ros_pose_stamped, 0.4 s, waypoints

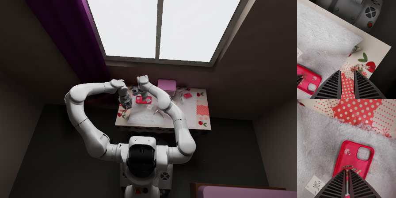R 568 44 26, 0 1 -100, 95 30 0, 5. L 445 174 115, 0 0 -100, -47 88 0, 29. Camera -126 -44 1389, 46 3 -89, 4 -100 -1
right_pose: {position: {x: 0.5683, y: 0.0444, z: 0.0258}, orientation: {x: -0.592, y: -0.806, z: -0.003, w: 0.001}}
right_gripper: {position: 0.0053}
left_pose: {position: {x: 0.4446, y: 0.1738, z: 0.1148}, orientation: {x: 0.242, y: -0.970, z: 0.001, w: 0.001}}
left_gripper: {position: 0.0295}

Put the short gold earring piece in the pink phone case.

right_pose: {position: {x: 0.5673, y: 0.0434, z: 0.0240}, orientation: {x: -0.592, y: -0.806, z: -0.002, w: 0.001}}
right_gripper: {position: 0.0014}
left_pose: {position: {x: 0.4447, y: 0.1737, z: 0.1149}, orientation: {x: 0.242, y: -0.970, z: 0.000, w: 0.000}}
left_gripper: {position: 0.0305}
